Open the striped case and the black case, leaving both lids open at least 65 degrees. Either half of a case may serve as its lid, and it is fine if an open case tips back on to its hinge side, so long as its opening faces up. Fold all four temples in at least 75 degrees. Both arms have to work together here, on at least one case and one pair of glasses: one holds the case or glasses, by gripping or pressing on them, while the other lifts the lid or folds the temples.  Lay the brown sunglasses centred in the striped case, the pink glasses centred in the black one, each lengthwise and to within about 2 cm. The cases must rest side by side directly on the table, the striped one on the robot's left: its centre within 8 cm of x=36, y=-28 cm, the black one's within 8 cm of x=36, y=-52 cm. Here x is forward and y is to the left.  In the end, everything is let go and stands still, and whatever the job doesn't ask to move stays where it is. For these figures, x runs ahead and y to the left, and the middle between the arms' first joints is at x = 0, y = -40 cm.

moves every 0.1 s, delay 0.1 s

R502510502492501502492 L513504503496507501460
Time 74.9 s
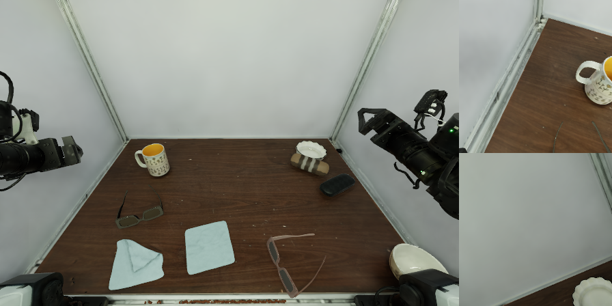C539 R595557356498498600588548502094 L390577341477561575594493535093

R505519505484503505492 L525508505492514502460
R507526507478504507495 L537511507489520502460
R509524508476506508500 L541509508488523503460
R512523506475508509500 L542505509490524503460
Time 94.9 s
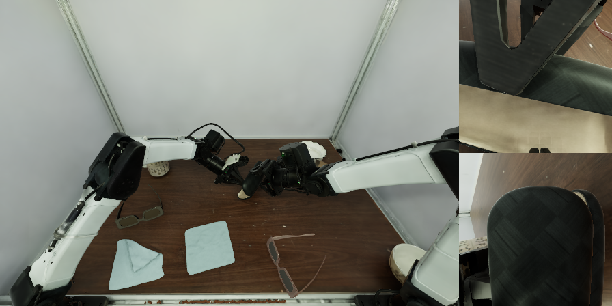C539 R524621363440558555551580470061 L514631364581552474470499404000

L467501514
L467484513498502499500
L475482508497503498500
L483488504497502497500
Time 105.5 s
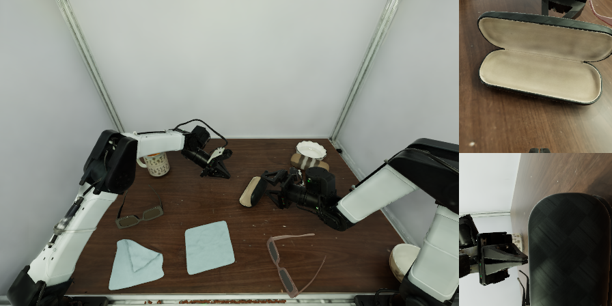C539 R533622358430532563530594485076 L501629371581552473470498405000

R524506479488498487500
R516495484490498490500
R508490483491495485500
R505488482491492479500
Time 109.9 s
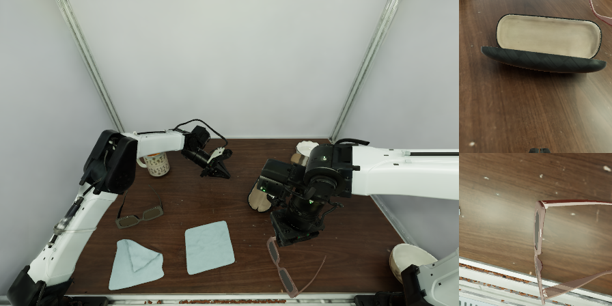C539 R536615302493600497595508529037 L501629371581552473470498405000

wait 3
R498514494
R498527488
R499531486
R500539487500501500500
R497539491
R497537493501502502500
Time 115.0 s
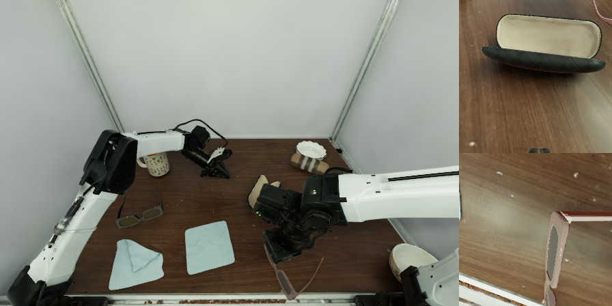C539 R531628300485599501592514535000 L501629371581552473470498405000

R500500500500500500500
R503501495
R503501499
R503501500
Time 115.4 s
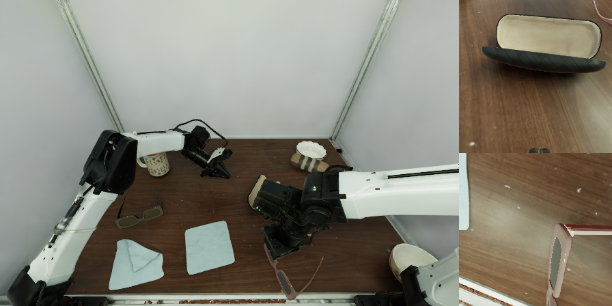C539 R530627301482598502592516536000 L501629371581552473470498405000

R503500500
R511506488496502493536
R518511477494503488536
R518511476494503488525
R513516482495502491500
R509520492497503495500
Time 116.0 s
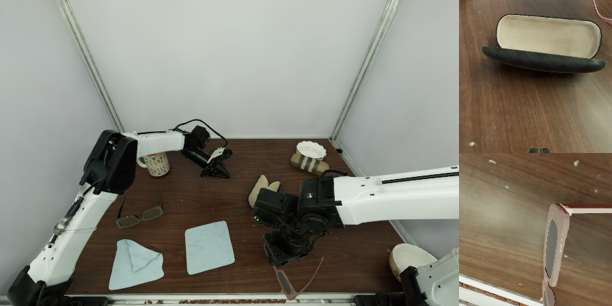C539 R532630296490599498593510535036 L501629371581552473470498405000

R504523497499502497500
R501522498
R495516500
R493509500
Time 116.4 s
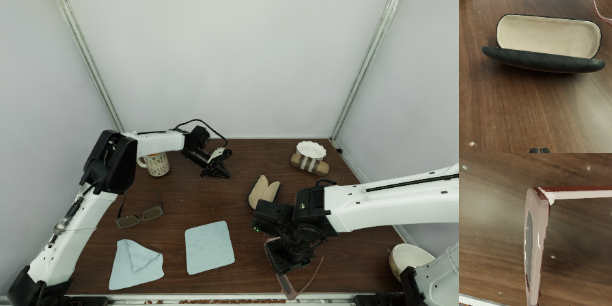C539 R536637295496600496594505532036 L501629371581552473470498405000

R493507500
R495507500
R496509500
R497510499
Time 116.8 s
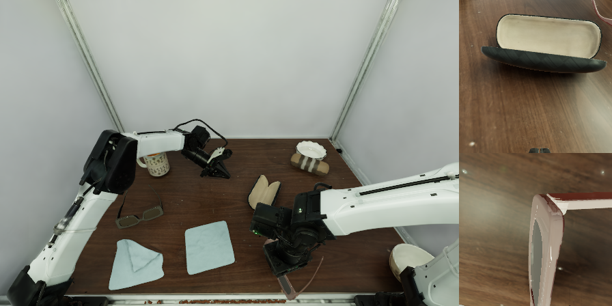C539 R535639295495600496594506532036 L501629371581552473470498405000

R497510499
R497508499
R497505500
R497502500
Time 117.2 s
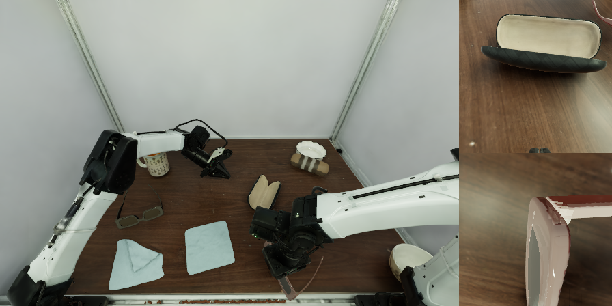C539 R535642295495600496594506532036 L501629371581552473470498405000

R497500500500500501494
R498500499500500501494
R499500499500500501489
R499500499500500500489
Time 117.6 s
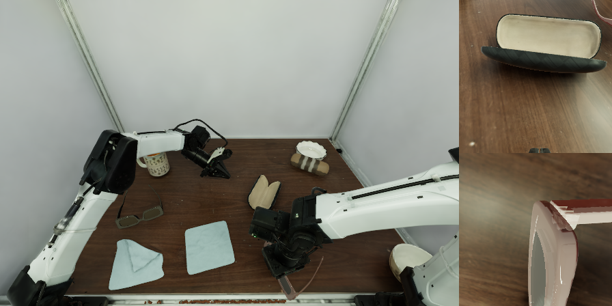C539 R534643295494600496594507532029 L501629371581552473470498405000

R499500499500500500489
R499500500500500500489
R499500500500500500490
R499500500500500500492
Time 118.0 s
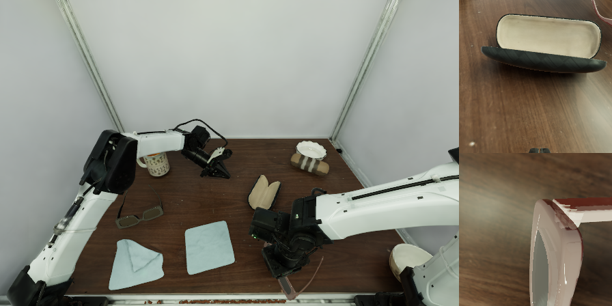C539 R534643295494600496594507532013 L501629371581552473470498405000

R499499500500500500494
R500499500500500500495
hold
hold
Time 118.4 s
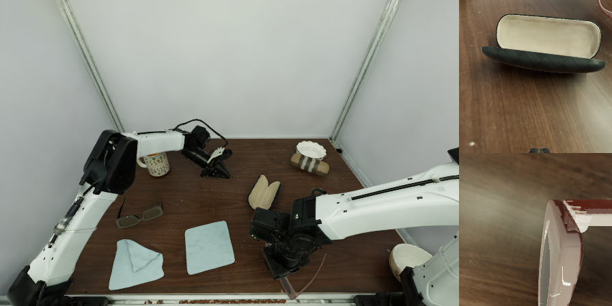C539 R534643294494600496594507532004 L501629371581552473470498405000

hold
R500499500500500500504
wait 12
R499486501
R499472501
R498459501
R498450501
R495452509504497506500
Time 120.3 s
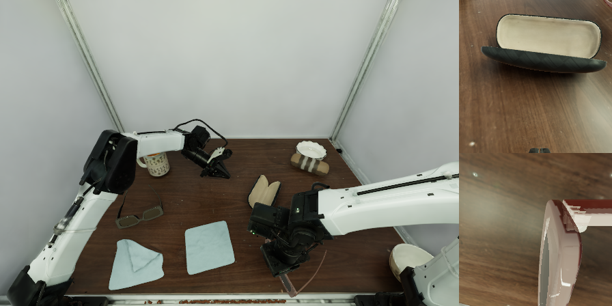C539 R533637295493600496594508532004 L501629371581552473470498405000

R493459517506494509500
R494470520507494509500
R487477529509492511500
R480482537511492514500
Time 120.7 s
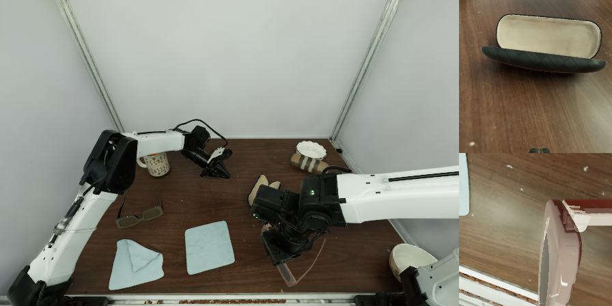C539 R530626298485599500592514536004 L501629371581552473470498405000

R476485539512492514500
R469485544515491517500
R465486546516490518500
R466487545516491518500
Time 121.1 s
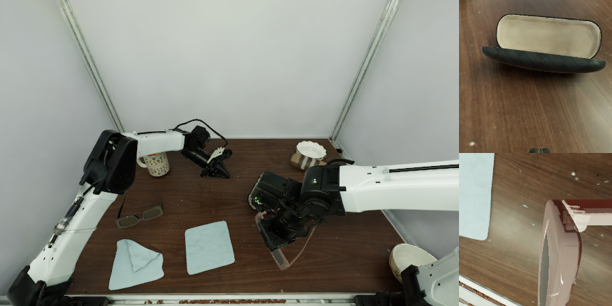C539 R526624306475597506588520543004 L501629371581552473470498405000

R473490535520472511500
R481493522525453503500
R487495513531437496500
R491496510534429493500
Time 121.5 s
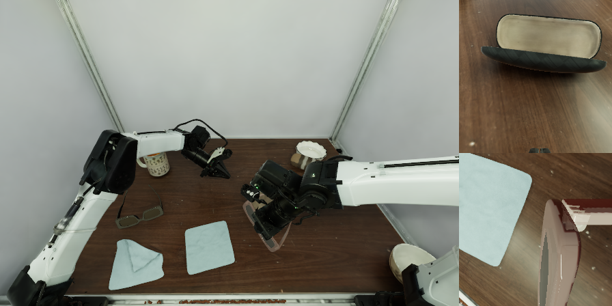C539 R520622314465593513573518566004 L501629371581552473470498405000

R493497509536425491500
R494498508536423491500
R494498508535426491500 L490491492
R495498507534429491500 L481483484500498499500
